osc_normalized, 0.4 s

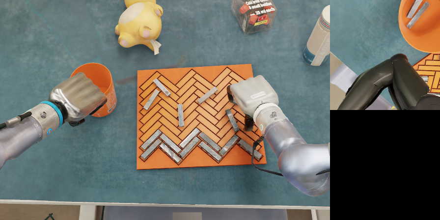R 381 -111 57, -16 38 -91, 92 39 0, 74, tips -39 84 123, -51 144 130, -52 80 88, -62 79 67, -76 79 55. L 333 239 129, -13 2 -99, 74 -66 -11, 16, tips 16 97 107, 39 118 131, 41 76 89, 54 80 72, 68 78 57. Camera -3 -3 862, 44 8 -90, 5 -100 -6

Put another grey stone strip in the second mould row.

[0.012, 0.037, -0.053, 0.003, 0.006, -0.008, -0.47, 0.000, 0.000, 0.000, 0.000, 0.000, 0.000, 0.000, 0.000, 0.000, 0.000, 0.000, 0.000, 0.000, 0.000, 0.000, -0.344, -0.110, -0.177, -0.382, 0.093, 0.282, 0.58, 0.000, 0.000, 0.000, 0.000, 0.000, 0.000, 0.000, 0.000, 0.000, 0.000, 0.000, 0.000, 0.000, 0.000, 0.000]
